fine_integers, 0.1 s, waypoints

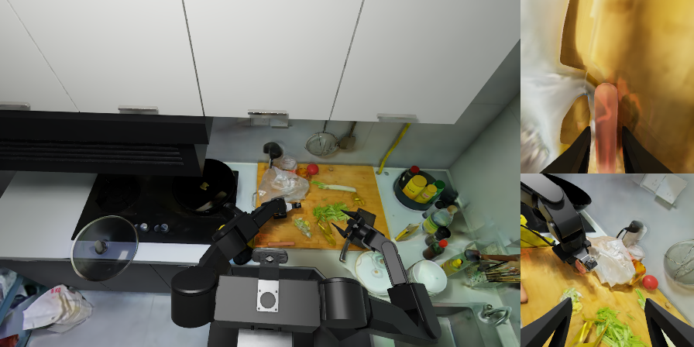R 397 -295 241, 67 69 -26, 73 -55 40, 63. L 551 -61 9, 42 -5 -91, -90 -17 -41, 27. Camera -183 26 1368, 57 1 -82, 4 -100 2
39741,-29508,24080,-19044,-13438,-17485,6328,55141,-6094,866,-21763,18456,-5326,2720

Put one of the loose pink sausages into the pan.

39734,-29512,24064,-19040,-13517,-17434,6420,55142,-5878,769,-21739,18439,-5262,2692
